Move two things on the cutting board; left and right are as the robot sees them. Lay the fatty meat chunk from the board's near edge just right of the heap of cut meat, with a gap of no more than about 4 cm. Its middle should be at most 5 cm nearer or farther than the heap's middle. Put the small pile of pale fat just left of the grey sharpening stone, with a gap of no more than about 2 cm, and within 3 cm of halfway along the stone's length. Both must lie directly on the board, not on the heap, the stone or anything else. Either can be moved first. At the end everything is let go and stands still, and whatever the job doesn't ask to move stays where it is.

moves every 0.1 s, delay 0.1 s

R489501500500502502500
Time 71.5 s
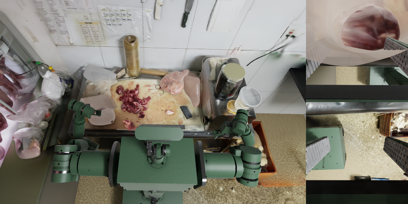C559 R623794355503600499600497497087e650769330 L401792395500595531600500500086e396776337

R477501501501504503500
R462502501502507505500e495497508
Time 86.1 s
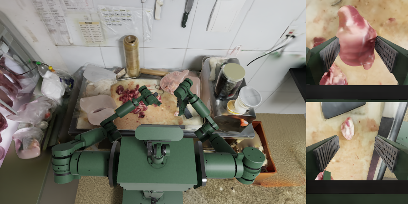C559 R554796407499600501510501401062e594751358 L515814436528591529572500430058e439751358

L499516500
L500513499
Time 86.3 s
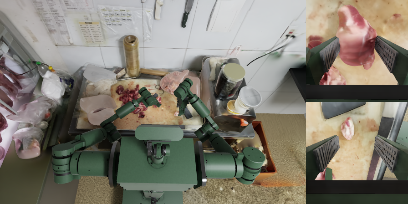C559 R554796407499600501510501401062e594751358 L515818437528591529572500430058e439752357

L500507500e495500503
L499502500e495498504
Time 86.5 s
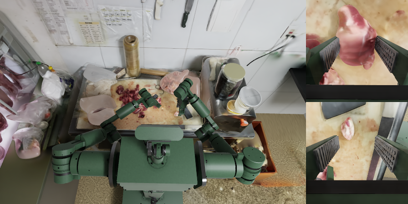C559 R554796407499600501510501401062e594751358 L515820437528591529572500430058e439752357

hold
hold
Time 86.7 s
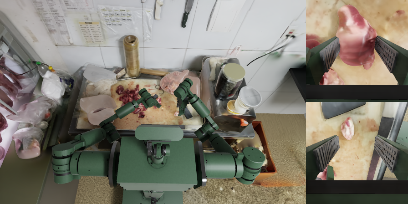C559 R554796407499600501510501401062e594751358 L515820437528591529571501430058e438752358

hold
L500501500500500500521
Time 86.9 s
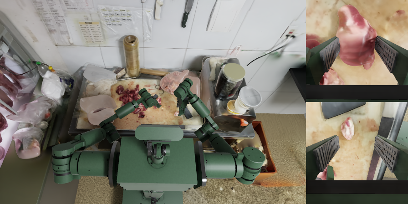C559 R554796407499600501510501401062e594751358 L515820437528591529571501430058e438752358

L500500500500500500521
L500496500500500500517
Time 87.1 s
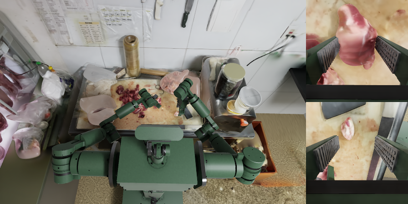C559 R554796407499600501510501401062e594751358 L515821437528591529572500430061e438752358

L500492500500500500506
L500483500
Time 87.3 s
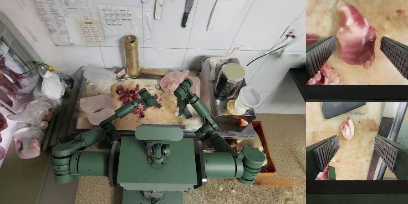C559 R554796407499600501510501401062e594751358 L515820436528592529571501430076e438752358

L501476501
L497468495
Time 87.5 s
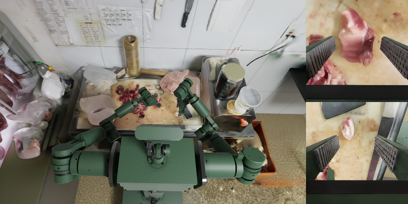C559 R554796407499600501510501401062e594751358 L514817436527592529572501430077e438751359

L493462488e489499505
L485469476e482511500
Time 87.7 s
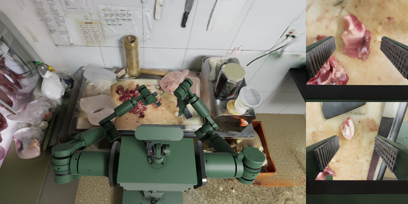C559 R554796407499600501510501401062e594751358 L513808434528592529572501430077e436750360

L478476466
L479482466
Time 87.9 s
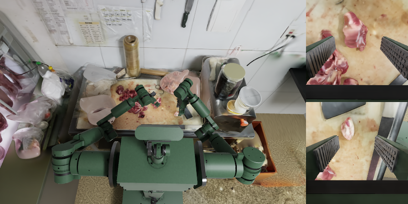C559 R554796407499600501510501401062e594751358 L509801428527592529572501430077e433753359

L481484471
L486488478
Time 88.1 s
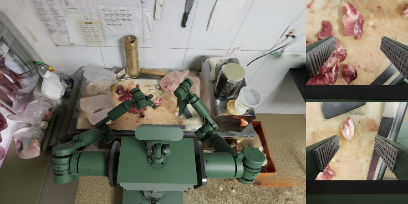C559 R554796407499600501510501401062e594751358 L504798421528592529572501430077e429757358

L491492484
L495496492
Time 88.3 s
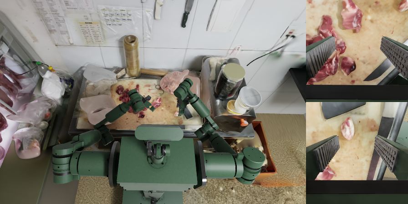C559 R554796407499600501510501401062e594751358 L502795417528592529572501430077e428759357

L499499498
hold
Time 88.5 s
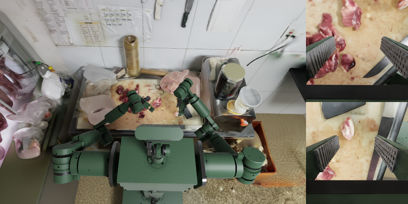C559 R554796407499600501510501401062e594751358 L501795415528592529572501430077e427760356

hold
hold
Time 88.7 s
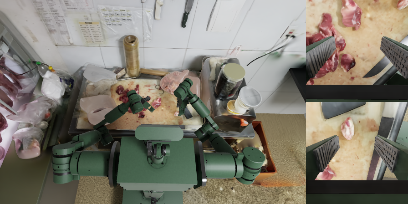C559 R554796407499600501510501401062e594751358 L501795415528592529572501430077e427760356

hold
hold
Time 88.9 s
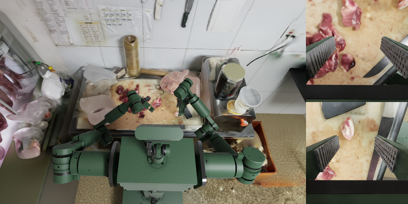C559 R554796407499600501510501401062e594751358 L501795415528592529572501430077e427760356

hold
hold
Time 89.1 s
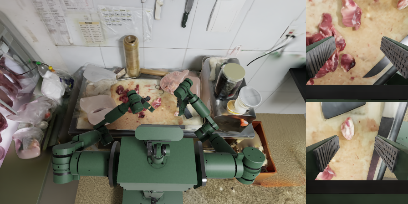C559 R554796407499600501510501401062e594751358 L501795415528592529572501430077e427760356

hold
hold
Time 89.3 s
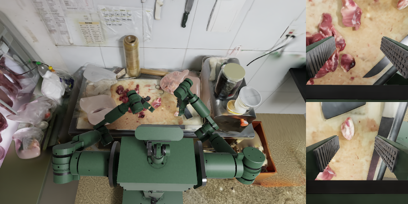C559 R554796407499600501510501401062e594751358 L501795415528592529572501430077e427760356

hold
hold
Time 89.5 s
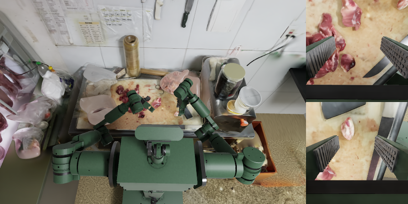C559 R554796407499600501510501401062e594751358 L501795415528592529572501430077e427760356

hold
hold
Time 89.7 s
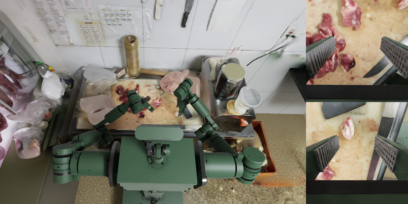C559 R554796407499600501510501401062e594751358 L501795415528592529572501430077e427760356

done
